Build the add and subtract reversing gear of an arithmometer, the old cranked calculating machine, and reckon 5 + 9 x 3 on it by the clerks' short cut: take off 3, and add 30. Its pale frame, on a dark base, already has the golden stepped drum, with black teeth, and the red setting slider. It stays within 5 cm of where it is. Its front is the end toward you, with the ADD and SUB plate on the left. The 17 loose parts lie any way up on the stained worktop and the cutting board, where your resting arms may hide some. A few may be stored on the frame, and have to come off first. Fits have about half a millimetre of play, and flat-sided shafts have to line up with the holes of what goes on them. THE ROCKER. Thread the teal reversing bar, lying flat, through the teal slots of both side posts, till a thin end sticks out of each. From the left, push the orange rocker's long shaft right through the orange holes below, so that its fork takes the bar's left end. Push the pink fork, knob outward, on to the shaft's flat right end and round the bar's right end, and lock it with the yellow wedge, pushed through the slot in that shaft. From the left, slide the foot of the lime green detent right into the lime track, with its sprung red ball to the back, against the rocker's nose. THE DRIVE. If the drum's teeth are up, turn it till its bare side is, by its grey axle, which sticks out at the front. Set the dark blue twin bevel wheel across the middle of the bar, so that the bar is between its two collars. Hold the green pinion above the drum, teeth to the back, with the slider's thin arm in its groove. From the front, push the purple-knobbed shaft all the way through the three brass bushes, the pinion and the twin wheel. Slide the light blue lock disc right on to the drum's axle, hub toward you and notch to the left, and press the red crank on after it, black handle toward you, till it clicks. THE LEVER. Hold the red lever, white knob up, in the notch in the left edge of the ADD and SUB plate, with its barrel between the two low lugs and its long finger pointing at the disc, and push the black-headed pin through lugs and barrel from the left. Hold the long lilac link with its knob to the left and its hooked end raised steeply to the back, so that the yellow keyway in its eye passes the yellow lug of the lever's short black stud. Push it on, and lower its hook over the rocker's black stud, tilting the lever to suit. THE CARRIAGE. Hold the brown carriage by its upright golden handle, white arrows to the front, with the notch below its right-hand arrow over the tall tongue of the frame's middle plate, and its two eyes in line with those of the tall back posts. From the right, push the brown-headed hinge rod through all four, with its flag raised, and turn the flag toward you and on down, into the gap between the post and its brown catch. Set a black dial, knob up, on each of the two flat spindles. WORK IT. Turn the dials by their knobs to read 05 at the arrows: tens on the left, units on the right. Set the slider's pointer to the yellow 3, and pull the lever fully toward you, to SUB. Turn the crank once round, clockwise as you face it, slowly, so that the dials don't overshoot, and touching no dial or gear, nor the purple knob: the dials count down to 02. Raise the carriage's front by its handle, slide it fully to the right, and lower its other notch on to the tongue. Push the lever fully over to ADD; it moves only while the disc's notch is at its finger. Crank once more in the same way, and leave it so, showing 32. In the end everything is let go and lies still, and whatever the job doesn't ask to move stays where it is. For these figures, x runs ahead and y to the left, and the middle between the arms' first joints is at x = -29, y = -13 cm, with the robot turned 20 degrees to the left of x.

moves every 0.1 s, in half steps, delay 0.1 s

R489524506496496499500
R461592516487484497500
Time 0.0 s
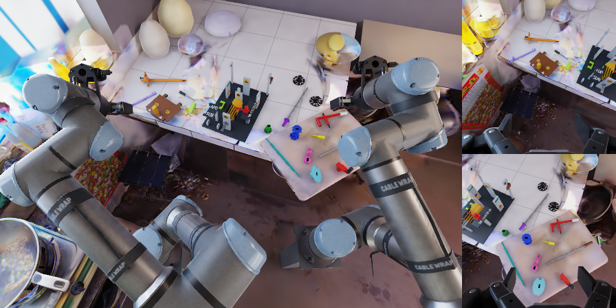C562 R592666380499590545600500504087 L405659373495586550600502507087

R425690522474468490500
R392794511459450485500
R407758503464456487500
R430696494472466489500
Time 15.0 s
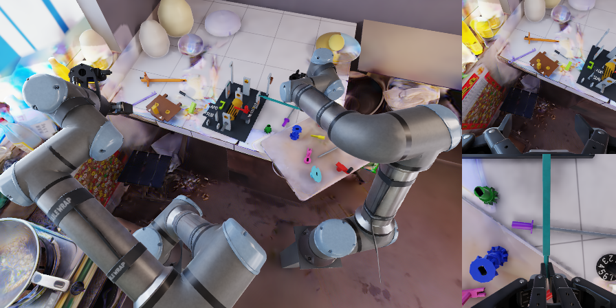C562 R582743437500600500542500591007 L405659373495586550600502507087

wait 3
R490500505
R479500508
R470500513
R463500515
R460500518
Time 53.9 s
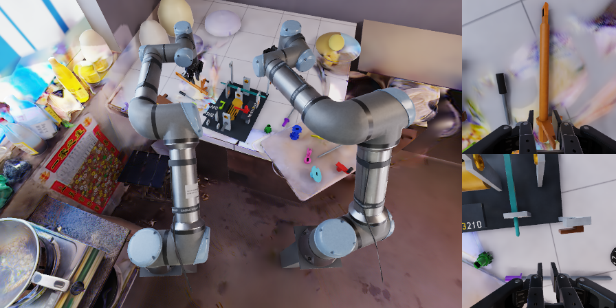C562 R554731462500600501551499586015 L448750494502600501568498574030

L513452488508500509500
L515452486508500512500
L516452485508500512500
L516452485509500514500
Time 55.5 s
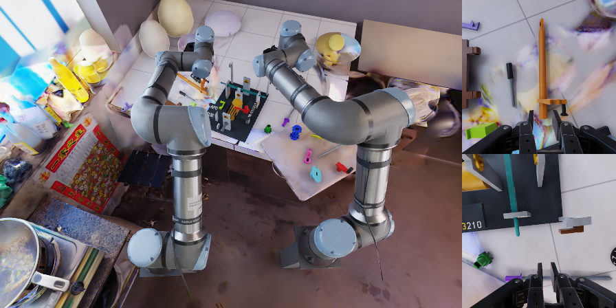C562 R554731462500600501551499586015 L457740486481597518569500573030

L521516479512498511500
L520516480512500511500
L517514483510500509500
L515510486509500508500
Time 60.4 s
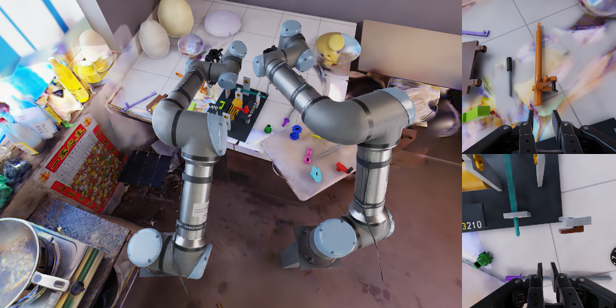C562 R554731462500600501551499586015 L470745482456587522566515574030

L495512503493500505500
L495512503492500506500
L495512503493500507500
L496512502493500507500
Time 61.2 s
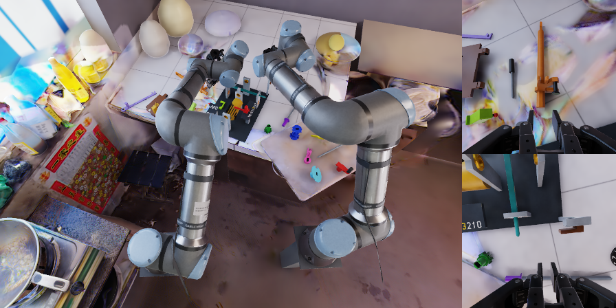C562 R554731462500600501551499586015 L468747482452586518565522573030

L499508501
L499506501
L499506501
L499506501
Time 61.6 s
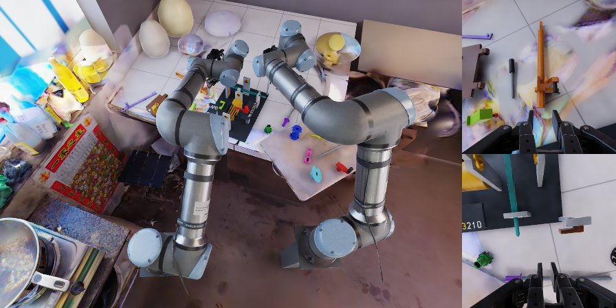C562 R554731462500600501551499586015 L468747483452586517565523572030

L500504500
hold
hold
hold
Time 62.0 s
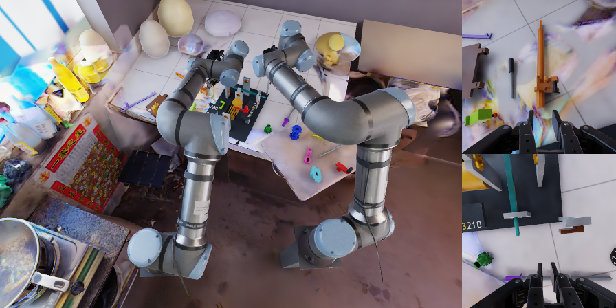C562 R554731462500600501551499586015 L468748483451586516565523572030

hold
L493510502500500500511
L486520504500500500511
L482530505501500501511
L480534504500500500510
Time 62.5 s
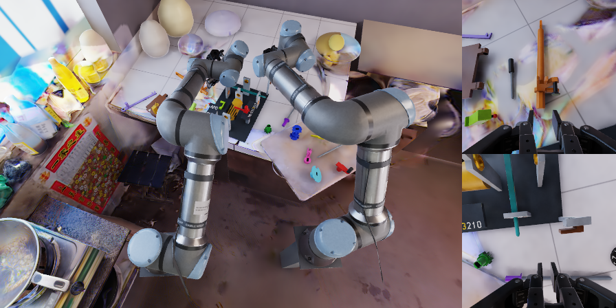C562 R554731462500600501551499586015 L468748483451586516565523572035

L479538506
L478540507
L478542507
L478540507
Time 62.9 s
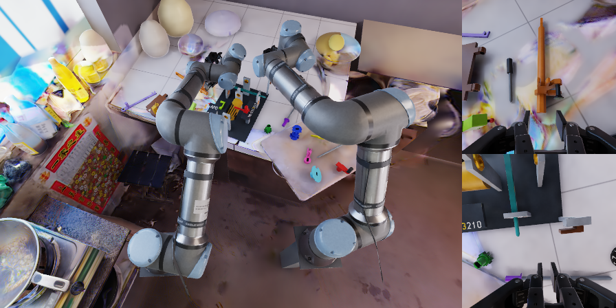C562 R554731462500600501551499586015 L465753484451586517565523572040

L478540507
L478540507
L479540506
L483532504
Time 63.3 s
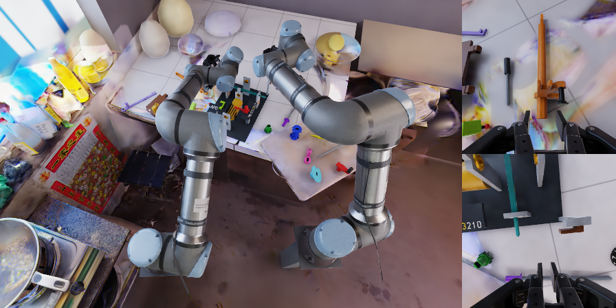C562 R554731462500600501551499586015 L463757485451586517565523572040

L485530502
L486528504
L487524502
L490520502
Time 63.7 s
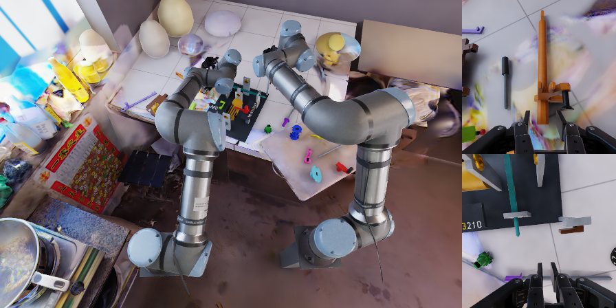C562 R554731462500600501551499586015 L461761485451586517565523572040

L493516502
L493514502
L494512500
L496510502
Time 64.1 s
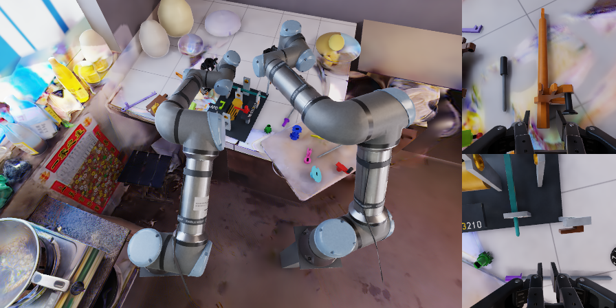C562 R554731462500600501551499586015 L459763486451586517565523572040

L497508500
L500506500500500500460
L500504500500500500460
L500502500500500500460
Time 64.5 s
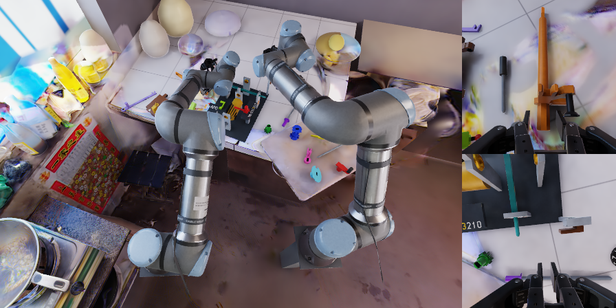C562 R554731462500600501551499586015 L459763486451586517565523572040

hold
L500502500500500500475
L501500499500500500482
L501500499500500500482
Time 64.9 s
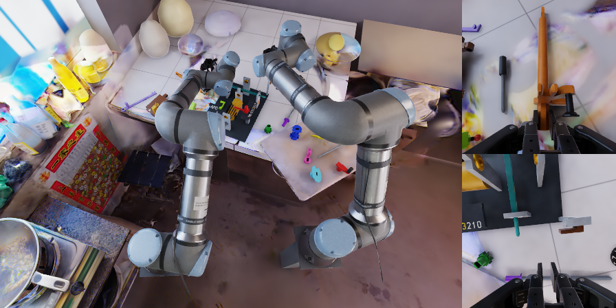C562 R554731462500600501551499586015 L459764486451586517565523572018

L501500499500500500482
L501500499
L501500499
L500500500
hold
L500488500
L500476500
L500470500
L500458500
L500448503
L500448503
L500458503
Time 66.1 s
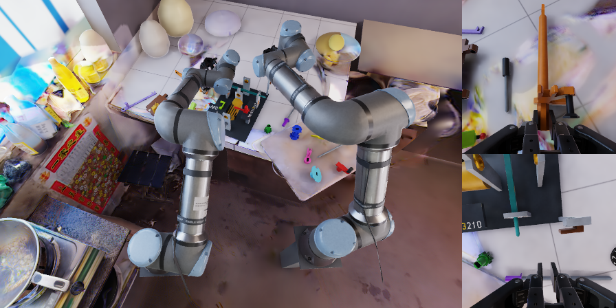C562 R554731462500600501551499586015 L459761485451586516565524572018

L500468503
L500478503
L500484503
L500488503
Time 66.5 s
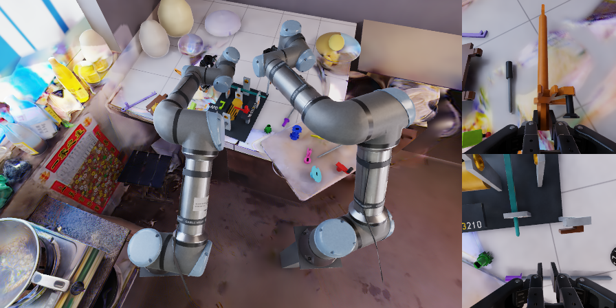C562 R554731462500600501551499586015 L459758485451586516565523572018

L500492503
L500496503
hold
hold
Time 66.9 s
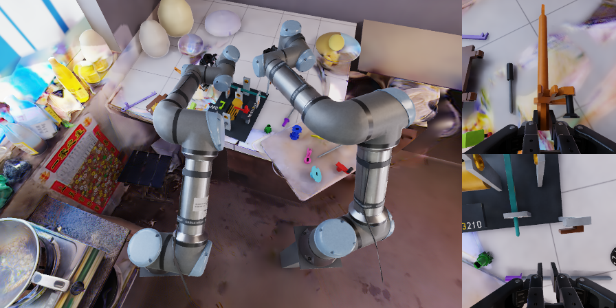C562 R554731462500600501551499586015 L459756486451586517565523572018

hold
L501504499
L501504499
L501504499
L501504499
L501504499
L500504497
L493496505
L485488511500504500490
L480480517500506503490
L473470521501508501490
L473468524501508501490
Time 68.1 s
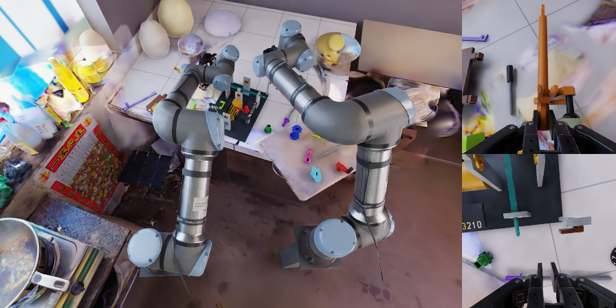C562 R554731462500600501551499586015 L458756486451586517566523572018

L469468526503520503490
L468466530504532504490
L472472526504532504490
L474482523506542505490
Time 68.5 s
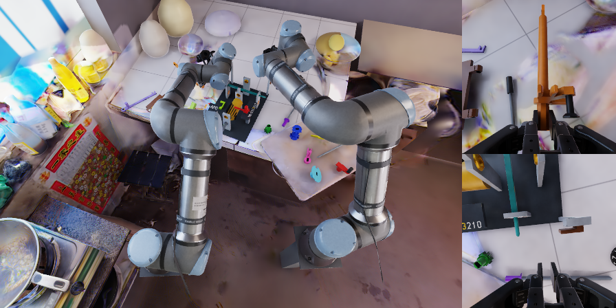C562 R554731462500600501551499586015 L455753489452585521571524567018

L476488521505548507490
L477492520506556508490
L477494520506560508490
L477494520508564509490
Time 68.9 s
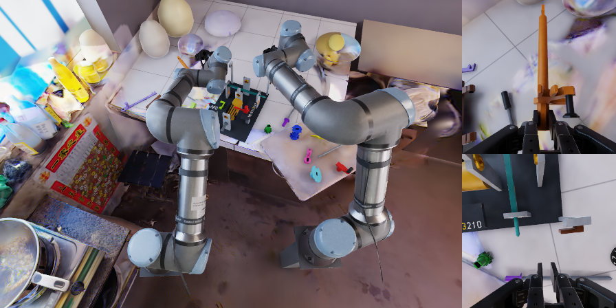C562 R554731462500600501551499586015 L452752492455584531582524552018

L477496517508566509490
L477496517508566509490
L477496517508566509490
L478496518508566509490
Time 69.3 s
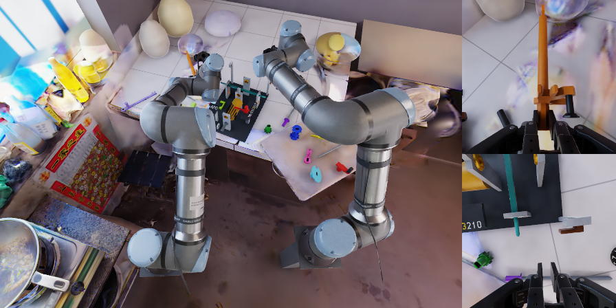C562 R554731462500600501551499586015 L449753494463581545592526529018

L478496518508566509490
L478496518508566509490
L478496518509566508490
L478496518509566508490
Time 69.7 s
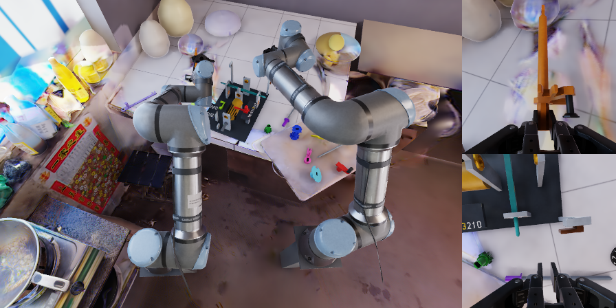C562 R554731462500600501551499586015 L447753496474579555596529504018

L478496518509566508490
L478496518508566509490
L480496517508566509490
L480496517508566509490
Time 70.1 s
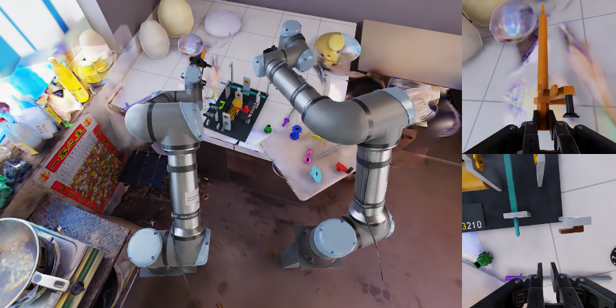C562 R554731462500600501551499586015 L445754498488577563592532478018

L478496515508566509490
L478496515508566509490
L478498515509566508490
L478500515509566508490
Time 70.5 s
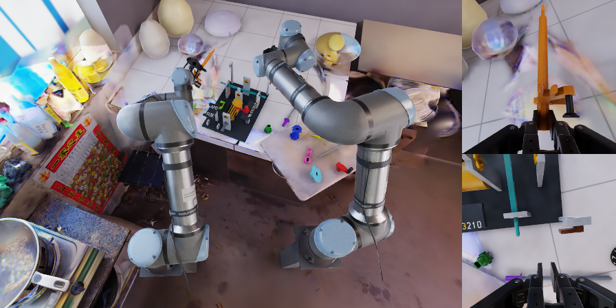C562 R554731462500600501551499586015 L442754500503575566582536455018

L478504515508566509490
L478502515508566509490
L478502515508566509490
L478502515508566509490
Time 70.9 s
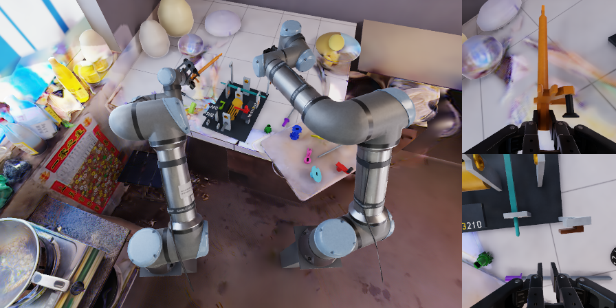C562 R554731462500600501551499586015 L440755502519573565565541436018

L478502515508566509490
L478502515507566507490
L478502515507566507490
L478502515507566507490
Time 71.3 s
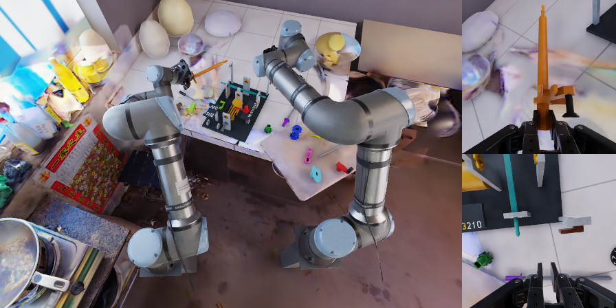C562 R554731462500600501551499586015 L438755504534573560543544422018

L480500514507564507490
L482500511506550505490
L484500509506546505490
L484500509506544505490
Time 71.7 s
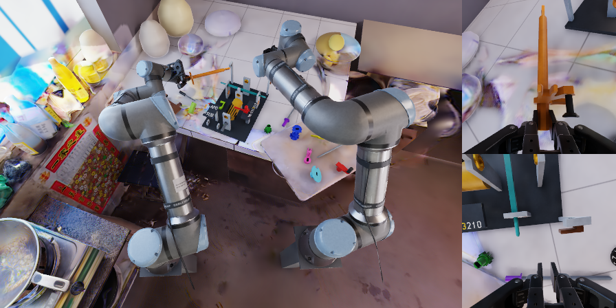C562 R554731462500600501551499586015 L436756505546573551521547414018

L485500508505542507490
L485500508505540507490
L486500509505538507490
L486500509504536504490
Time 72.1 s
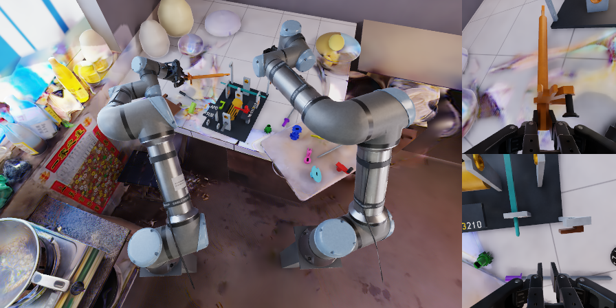C562 R554731462500600501551499586015 L434756506553573544504549413018

L488500508504534504490
L488500508503530503490
L489500506503528503490
L489498506503526503490
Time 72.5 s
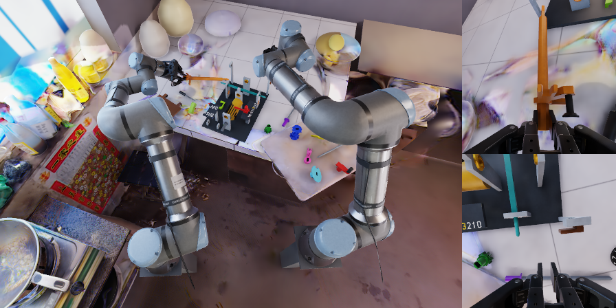C562 R554731462500600501551499586015 L433757507557573537491550414018

L490498505503524503490
L490498505503522503490
L490498505503520503490
L492498503503516503490
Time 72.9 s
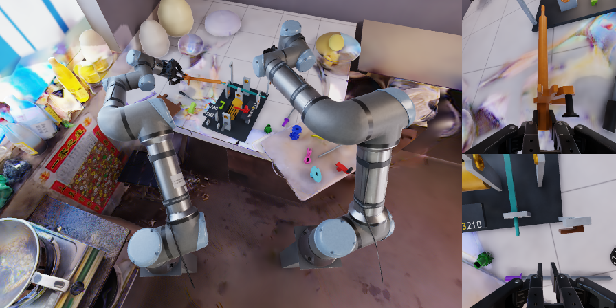C562 R554731462500600501551499586015 L432757508560574532483551416018

L493500505503516503490
L493500505503516503490
L493500505501516501490
L492500503501518501490
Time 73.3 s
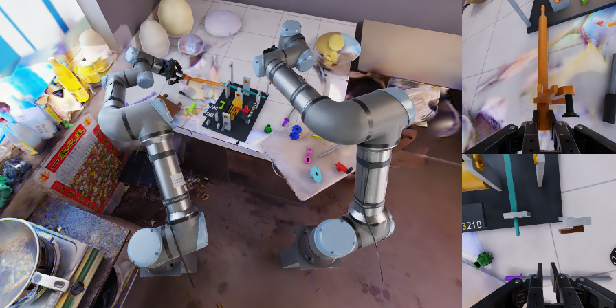C562 R554731462500600501551499586015 L431757508561574528475552418018

L490500505501518501490
L490498505503520503490
L492498503503518503490
L495498503503514503490
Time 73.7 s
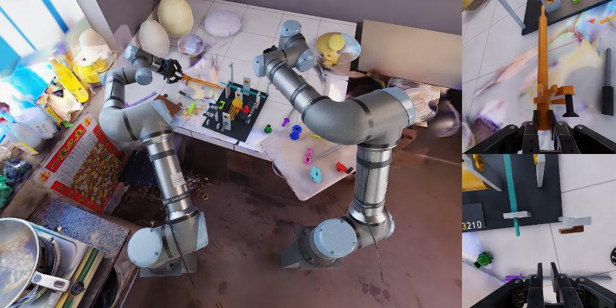C562 R554731462500600501551499586015 L431757509563574524469552420018

L495498503501508501490
L496498502
L496498502
L496498502
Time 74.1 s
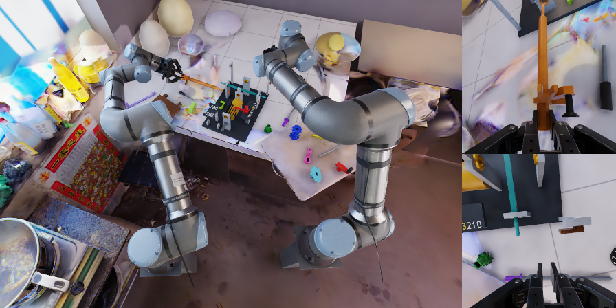C562 R554731462500600501551499586015 L430757509563575521465552422018

hold
hold
hold
hold
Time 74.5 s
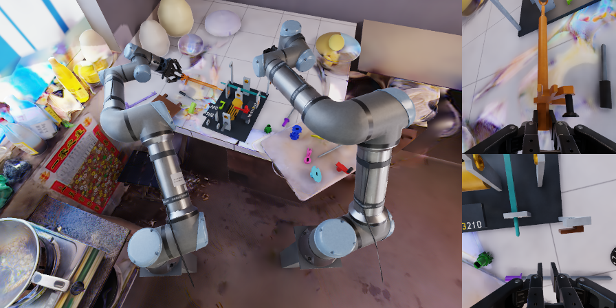C562 R554731462500600501551499586015 L430757509563575521465552422018

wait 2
L510500495
L515500492
L518500492497502500490
L522496490
L522494490
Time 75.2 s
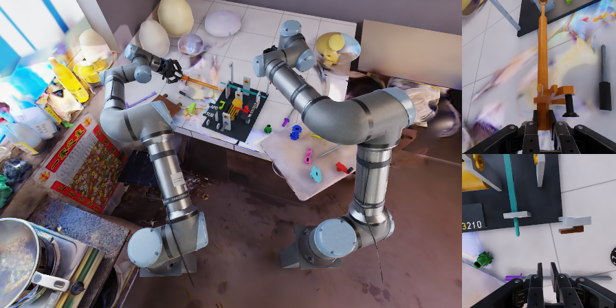C562 R554731462500600501551499586015 L430758509563575521465552422018

L523496489
L523496489
L522496490
L521494492
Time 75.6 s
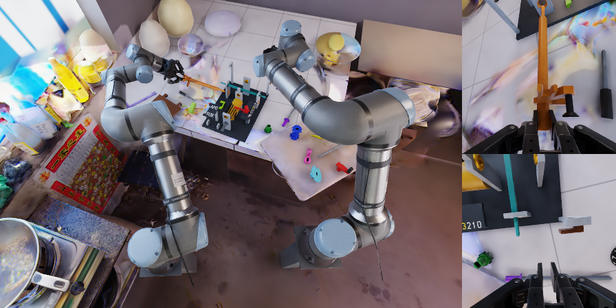C562 R554731462500600501551499586015 L433758507563575520464551422018

L519494493
L515494495
L512494495
L512494495
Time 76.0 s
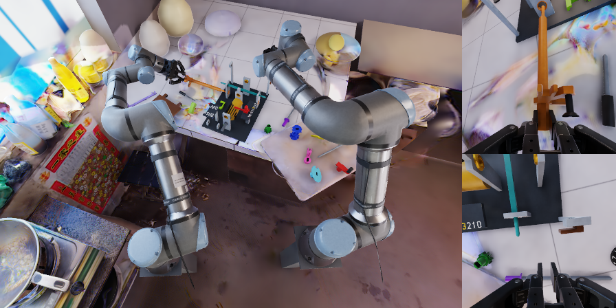C562 R554731462500600501551499586015 L435758506563575520464551422018

L512494495
L512494495
L512494495
L511496497
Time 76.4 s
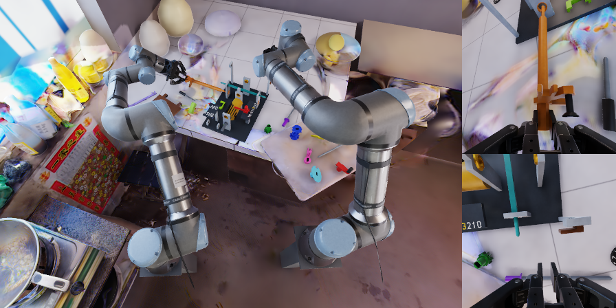C562 R554731462500600501551499586015 L436758506563575520464551422018

L511496497
L511496497
L511496497
L510494495
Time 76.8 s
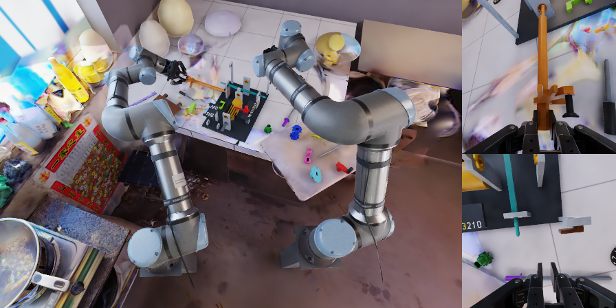C562 R554731462500600501551499586015 L437758505563575520464551422018

L510494495
L510494495
L511494497
L511494497
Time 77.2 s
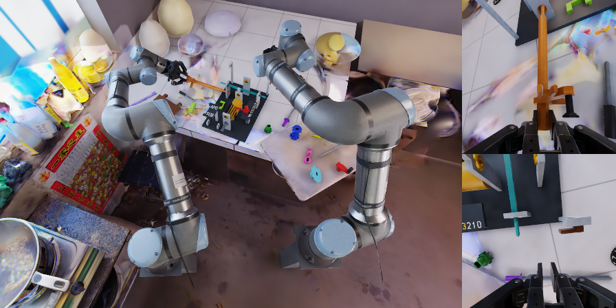C562 R554731462500600501551499586015 L438758505563575520464551422018

L511494497
L508494497
L507494498
L504496498
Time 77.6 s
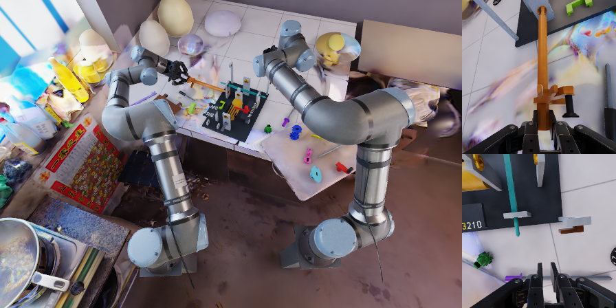C562 R554731462500600501551499586015 L439758505563575520464551422018

L503496500
L503496500
L503496500
L503496500
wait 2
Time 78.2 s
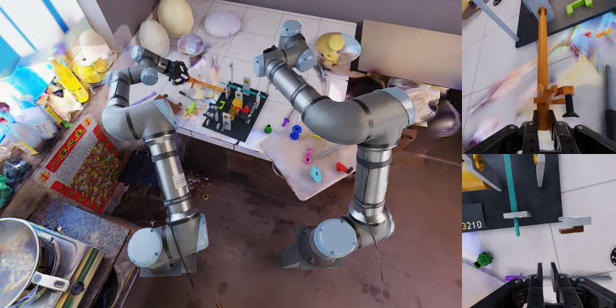C562 R554731462500600501551499586015 L439758504563575520464551422018

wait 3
L508500497
L518500492
L525500487
L532500485
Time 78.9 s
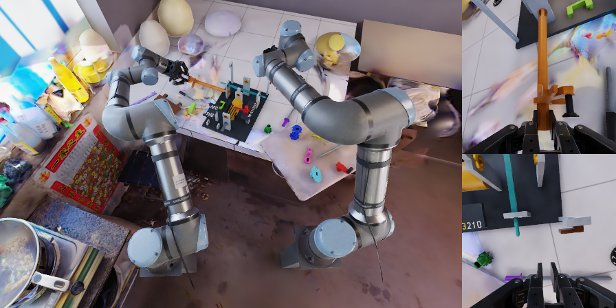C562 R554731462500600501551499586015 L440757504563575520464551422018

L532500485
L532500485
L532500485496500502490
L533500484492500503490
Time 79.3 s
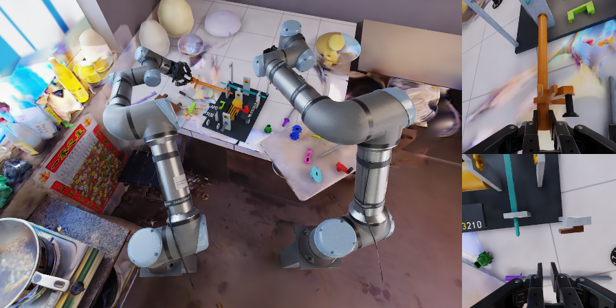C562 R554731462500600501551499586015 L444757502563575520464551422018

L537500482488500505490
L539500481483500507490
L541500481482500508490
L541498481481500510490
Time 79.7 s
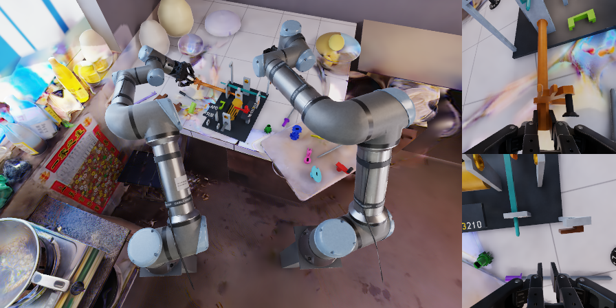C562 R554731462500600501551499586015 L448758500562577516463547420018

L541498481481500510490
L541498481481500510490
L541500481481500510490
L543502482481500510490
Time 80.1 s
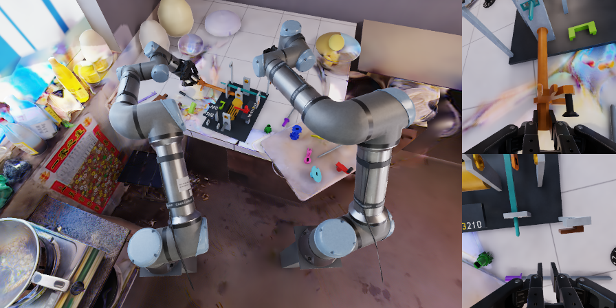C562 R554731462500600501551499586015 L453757498559580510461539416018

L543504482481500510490
L541506481479500508490
L543506479479500508490
L541506481479500508490
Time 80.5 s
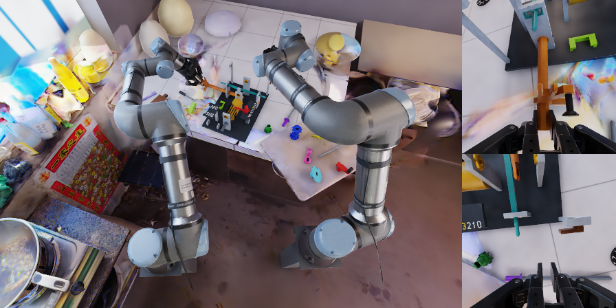C562 R554731462500600501551499586015 L459757496556583504460531414018

L533506484483500507490
L530506484486500506490
L529506486486500506490
L525506487488500505490
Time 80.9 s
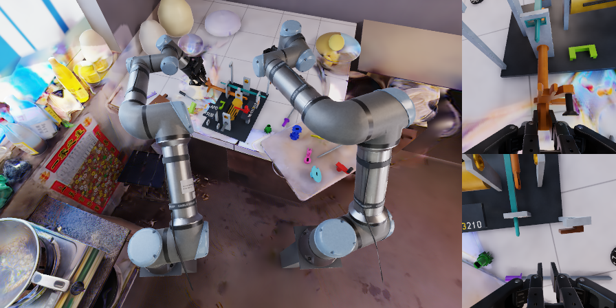C562 R554731462500600501551499586015 L463757494553585498459524412018

L525506487488500505490
L523506489488500505490
L523506489488500505490
L522506490490500505490
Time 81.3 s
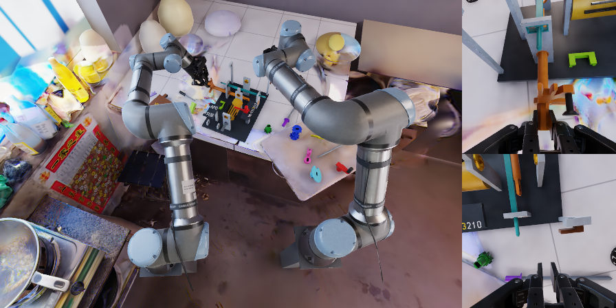C562 R554731462500600501551499586015 L466757492551586494459518411018

L519506490490500505490
L518506492492500503490
L515506492492500503490
L515506492492500503490
